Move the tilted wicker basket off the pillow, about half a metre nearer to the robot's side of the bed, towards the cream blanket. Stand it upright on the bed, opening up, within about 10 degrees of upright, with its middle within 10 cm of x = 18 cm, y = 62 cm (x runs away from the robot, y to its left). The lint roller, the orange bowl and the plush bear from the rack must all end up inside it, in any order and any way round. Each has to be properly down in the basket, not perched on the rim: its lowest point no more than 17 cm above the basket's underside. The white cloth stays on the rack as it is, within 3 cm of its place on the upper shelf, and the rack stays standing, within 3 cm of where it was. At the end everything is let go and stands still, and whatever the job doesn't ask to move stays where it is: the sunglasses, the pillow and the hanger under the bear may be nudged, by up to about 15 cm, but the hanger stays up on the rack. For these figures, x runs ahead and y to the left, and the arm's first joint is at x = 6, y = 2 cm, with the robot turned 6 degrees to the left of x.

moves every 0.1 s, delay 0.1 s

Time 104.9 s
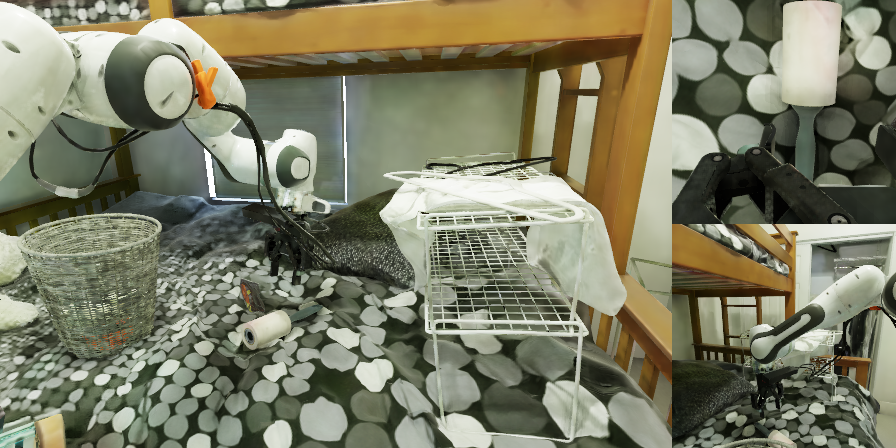C518 R464605475485598484425500566076e429492384

hold
hold
hold
hold
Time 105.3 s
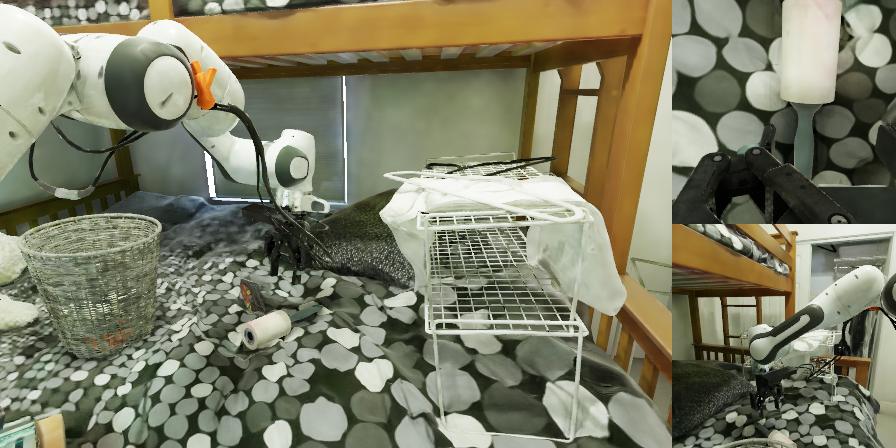C518 R464605475486598484425500566076e428492385

hold
hold
hold
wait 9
R503513504500500501477
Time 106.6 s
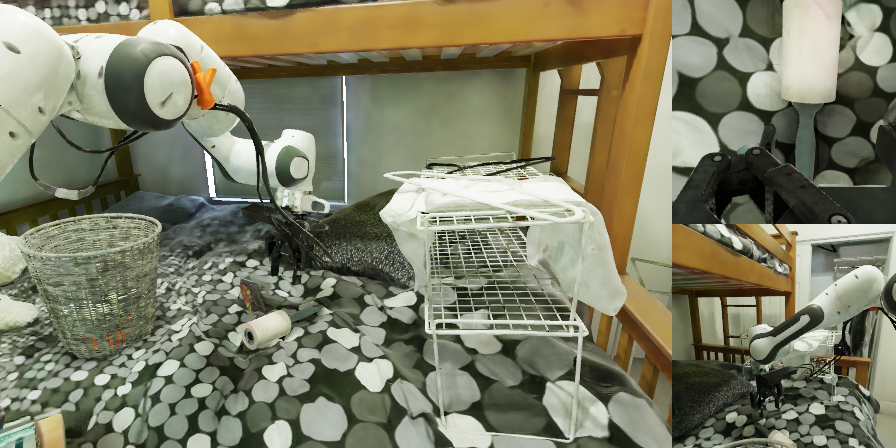C518 R464605475486598484425500566076e429493385

R508526509500500501477
R510532511500500501481
R514540516501500500491
R516543518
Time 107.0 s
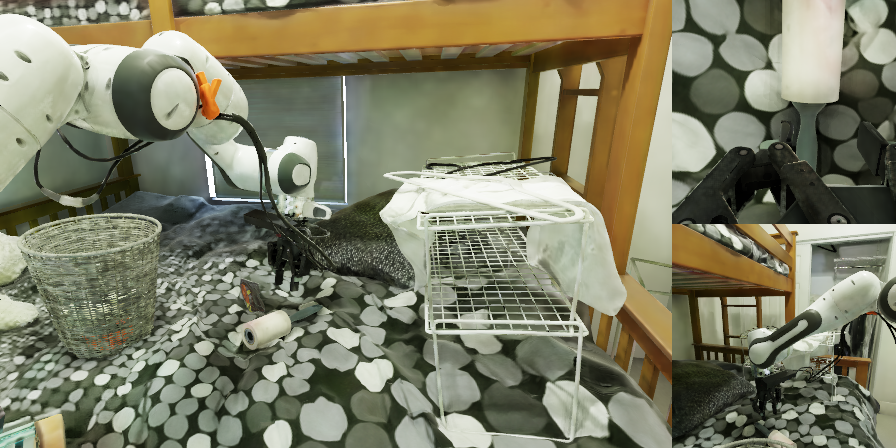C518 R464610476486597483425500567053e430496386

R516538518
R514535517
R512531516
R510526514
